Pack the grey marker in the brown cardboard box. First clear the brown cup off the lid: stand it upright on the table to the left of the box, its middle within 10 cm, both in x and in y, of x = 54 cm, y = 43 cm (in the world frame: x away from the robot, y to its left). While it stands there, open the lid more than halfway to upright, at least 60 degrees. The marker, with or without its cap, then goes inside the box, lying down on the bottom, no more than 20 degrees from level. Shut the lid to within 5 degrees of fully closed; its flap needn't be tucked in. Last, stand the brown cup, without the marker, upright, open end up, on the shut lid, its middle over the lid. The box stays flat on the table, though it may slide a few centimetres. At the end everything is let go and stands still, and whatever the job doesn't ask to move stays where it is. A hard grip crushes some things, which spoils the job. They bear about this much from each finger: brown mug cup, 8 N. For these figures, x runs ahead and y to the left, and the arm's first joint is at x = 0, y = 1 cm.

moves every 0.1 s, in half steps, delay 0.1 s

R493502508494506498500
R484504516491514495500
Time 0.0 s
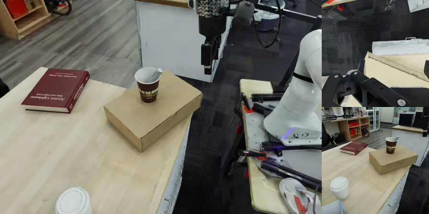C546 R542601387515598490459497409088e648510377

R472508527484524491500
R462508532478532489500
R452510537473538485500
R447510542470542484500
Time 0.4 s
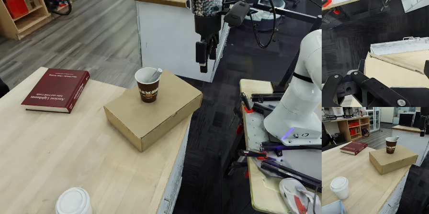C546 R539602391516597482451492413088e643509379

R444508543468544481500
R442508544469546479500
R442506544469546479500
R440506544469544479500
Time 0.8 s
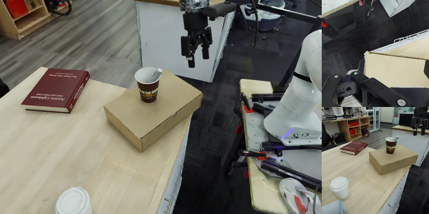C546 R533605398517592465433485427088e630508383

R440506544468544481500
R440506544468544481500
R439506545469546479500
R439506545469546479500
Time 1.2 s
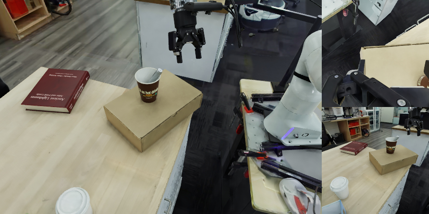C546 R526607404515584448418481446088e616508389

R436506540469544479500
R436508536468544481500
R432510528468544481500
R430512521468544481500
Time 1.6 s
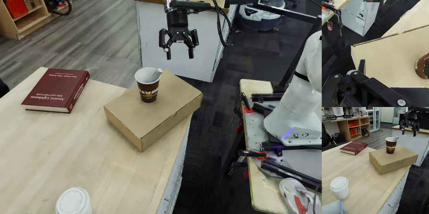C546 R518610410508575434407482468088e605511395

R428514515468544481500
R426516508469544479500
R427516506469542479500
R432514503470540482500
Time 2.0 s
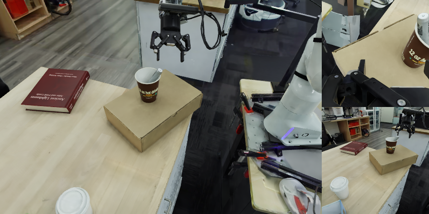C546 R507614412497562422401487494088e595516400

R448508506477530486500
R456504507479526487500
R460498506482524490500
R463496505482522490500
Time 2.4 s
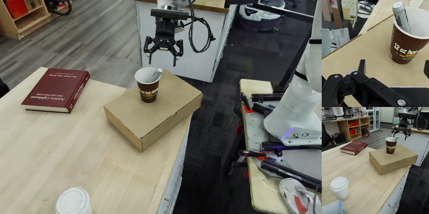C546 R501617412490556418401492507088e590519403

R467496504484520491500
R476494503488514492500
R478494503489514494500
R478494503489514494500
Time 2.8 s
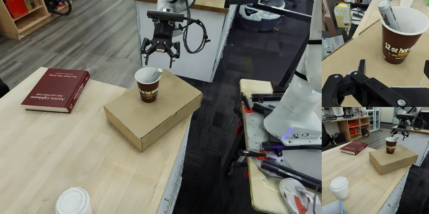C546 R497618412485551416401496515088e588521405

R475496505489516494500
R475498505488516492500
R479498506491512495500
R484496505493510496500
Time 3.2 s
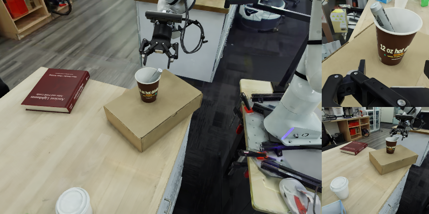C546 R495618412482549415402498520088e587521405

R486494506495508496500
R487492506497506497500
R487492506497506497500
R488492505497506497500
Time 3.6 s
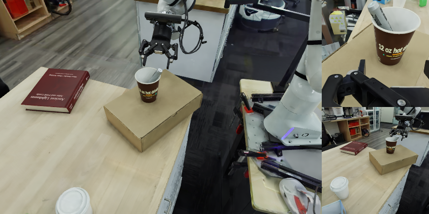C546 R495619412481548414402499521088e586522406

R491494503496504499500
R495496503
hold
hold
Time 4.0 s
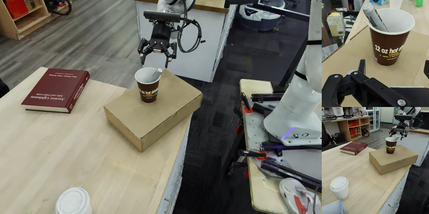C546 R494618413479547414403500523088e586522406

hold
R501498496
hold
hold
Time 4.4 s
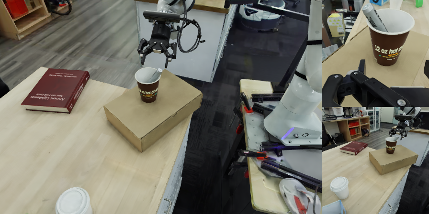C546 R493618412479547414403500523088e586522406

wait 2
R497504482
R493510464
R488518439
R486526426
R490528440
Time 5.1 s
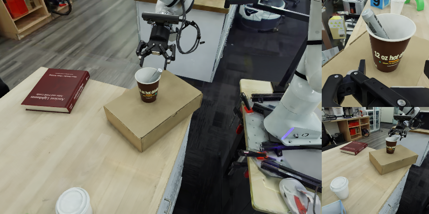C546 R491618406480545413402500522088e585522405

R493526443505504497500
R497520451507506498500
R499516458506506500500
R500512460506504500500
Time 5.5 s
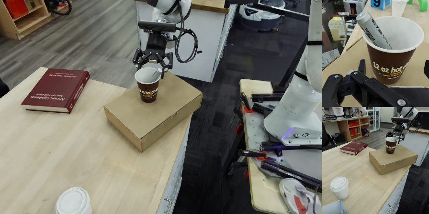C546 R489621399481545413402501522088e584522403

R503506465506504500500
R504504470506504500500
R505504472506504502500
R507502479506506502500
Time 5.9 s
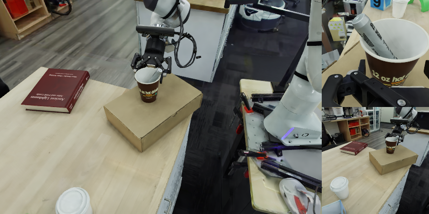C546 R488623395481545413402501522088e584522402

R506502481506506502500
R507502479506504500500
R507502477506504500500
R507504479508504501500
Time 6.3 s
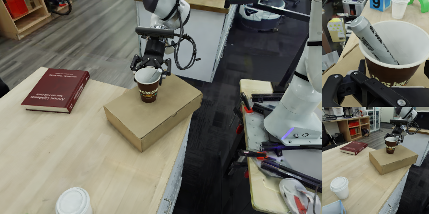C546 R488623392481544412402502522088e584522401

R507502483508504501500
R508502488506504500500
R509500490506504502500
R511500493506504502500
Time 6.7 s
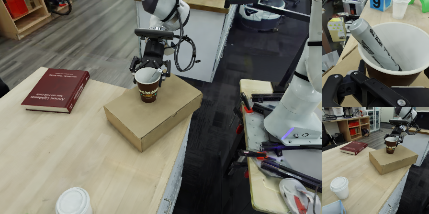C546 R487623391481545413402502522088e584522401

R511500493506504502500
R510500495506504502500
R508498494506504502500
R508498494
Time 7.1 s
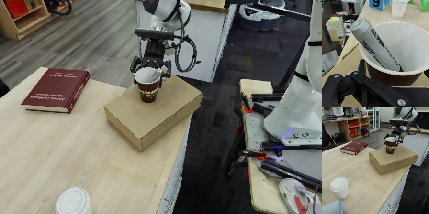C546 R488624391480546413403501523088e585521400

R505498497
hold
R501502504
R498504506
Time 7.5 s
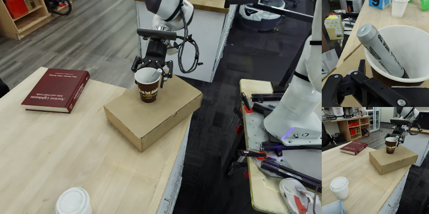C546 R489623390479547414403500524088e587520399

R497504503
R497504501
R496504499
R496504499
R497504501
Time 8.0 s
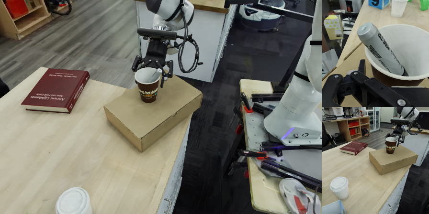C546 R489623390479547415403501525088e587520399

R497504501
R497504503
R497502501
R497502501
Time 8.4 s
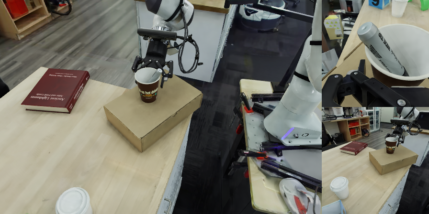C546 R489623390479547414403500524088e587520399

R497500501
R496498501
R497498501
hold
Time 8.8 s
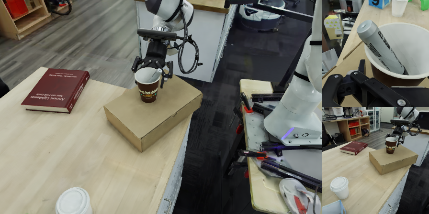C546 R489624390479547414403500524088e587520399

hold
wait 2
R500498500498498499493
R500498500498498499493
R500498500498498499495
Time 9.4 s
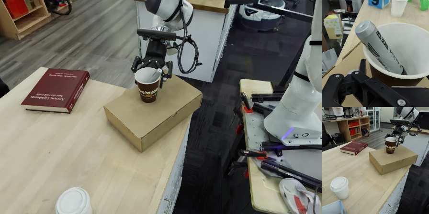C546 R488624390479547414403500524084e586520399

hold
hold
hold
hold
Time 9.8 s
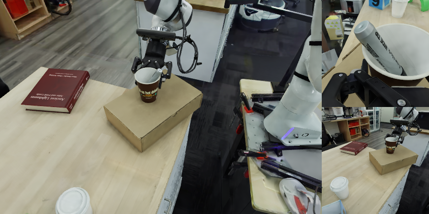C546 R488623390479547414403500524081e586520399

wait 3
R502492501
R503486499
R503474499
R503466499
R504458499
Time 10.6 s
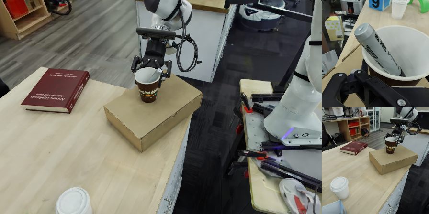C546 R488622390479546413403499523081e586520399

R506452500
R509454499
R511458499504502495500
R513468498504502495500
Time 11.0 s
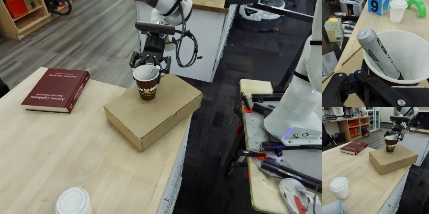C546 R487617390479545413403498523081e588519399

R513478498504502495500
R516488497504500495500
R516492497504500495500
R516494497504500493500
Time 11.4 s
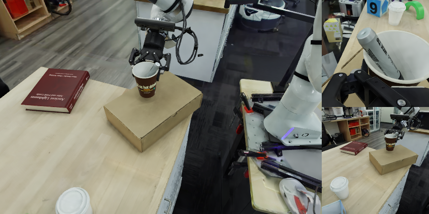C546 R487615390478545414403498524081e589518398

R516494497502500492500
R514492496
R510494495
R508496496
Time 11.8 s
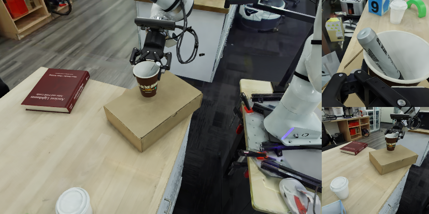C546 R488614391479547414403500523081e590518398

R506500496
R503502497
hold
hold
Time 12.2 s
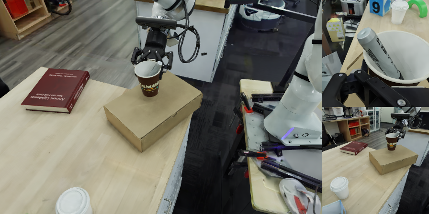C546 R489614390480547414403501524081e591517398

R496502501
R496502501
R496502501
R496502501
R496502501
R496502501
R496502501
R496502501
R495502503
R495502503
R496500501
R497500501
hold
R495498482
R493496464
R489492436
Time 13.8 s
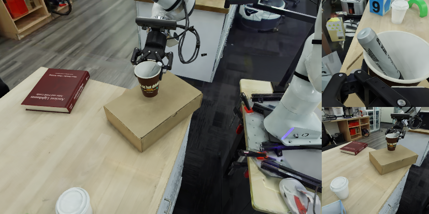C546 R489614389480547414403501523081e591517397

R488488414
R493486430
R497486425497508501500
R500486422497510501500
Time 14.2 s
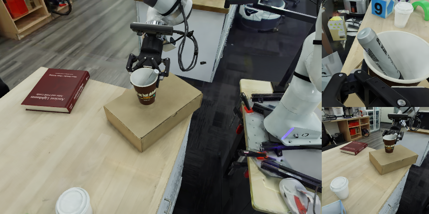C546 R486614379482549414402500521081e591517395

R500488422496510501500
R501488412496508501500
R501490408496508501500
R499490411496510499500
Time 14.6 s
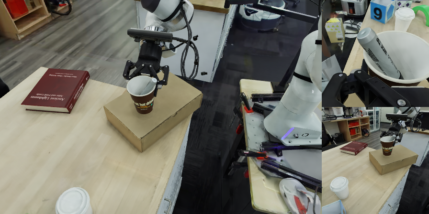C546 R484613367480548415402499522081e593515391

R500492410496510499500
R499490407496510499500
R499490411496508499500
R499492411496508499500
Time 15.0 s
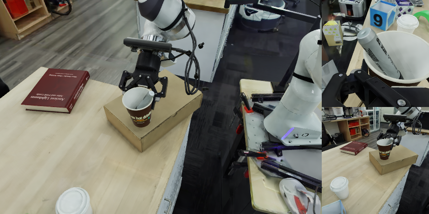C546 R482613351479548415403499524081e594514387

R499492411496508499500
R498492415496510499500
R499494413496510499500
R497492411496508499500
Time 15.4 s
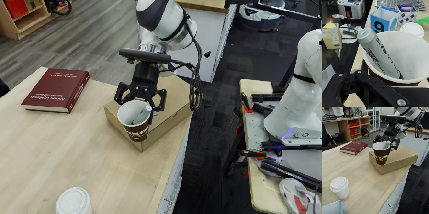C546 R481613339478548415403499525081e594514384

R498494415496508499500
R496496415496508499500
R494498414496508499500
R492498420496508499500
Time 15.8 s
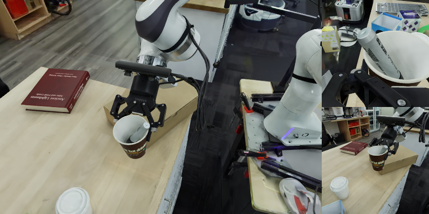C546 R480613325476548415403499526081e594514381

R489508419497508497500
R485518417497508497500
R482520433497506497500
R481538437494506498500
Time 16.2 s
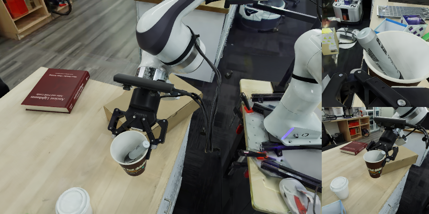C546 R481614312475549416404498528081e594515378

R477554442494506498500
R478548459496506499500
R479562462
R480566464
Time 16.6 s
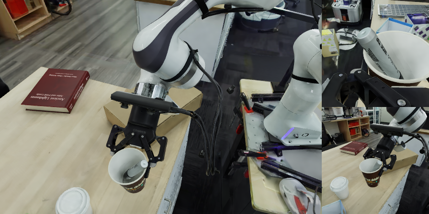C546 R480620304475549416404501529081e589517375

R480558470
R481556473
R480550477
R481544479496502505500
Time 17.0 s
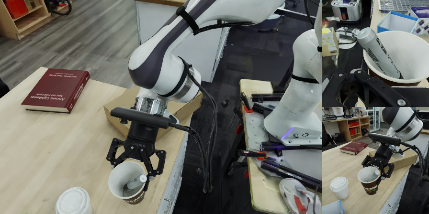C546 R479628300475549416404501529081e583521374

R483540480496502505500
R486528485
R487524487
R487522489
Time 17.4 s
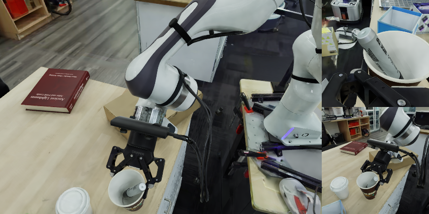C546 R478633298475548416404501529081e580523373

R487522489
R489522488
R489524488
R489522488
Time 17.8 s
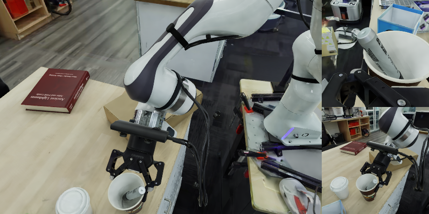C546 R478635297475548416404501529081e578525372

R488518492
R489512494
R489508496
R490506497
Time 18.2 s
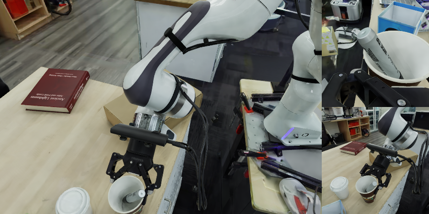C546 R478637296475548416404501529081e577526372

R490506497
R492506498
R494506498
R496506499
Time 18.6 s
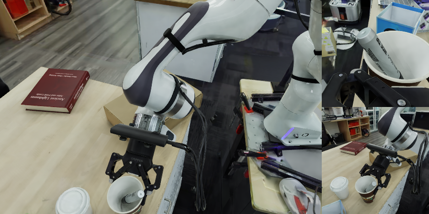C546 R477637296474547416405500530081e576526372

R496502499
hold
hold
hold
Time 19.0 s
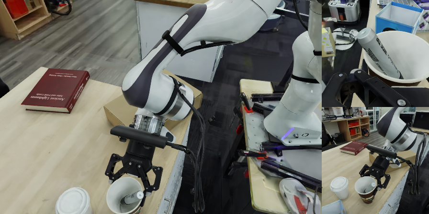C546 R477638295473547416405499530081e575527372

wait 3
R502504501
R502510501
R503516499
R503522499
R501522496
R499522496
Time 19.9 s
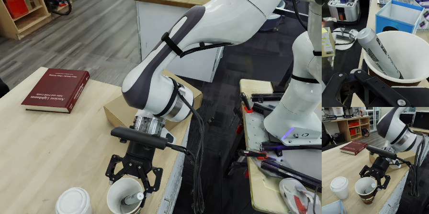C546 R477640295473547416405500530081e575527372

R497520495
R497514497
R497510497
R498508499
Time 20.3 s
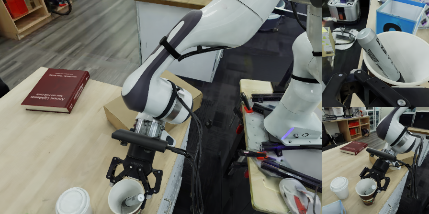C546 R477642295473547416405500530081e574528371

R500508500
R500508500
R500508500
R500506500
R500506500
R500504500
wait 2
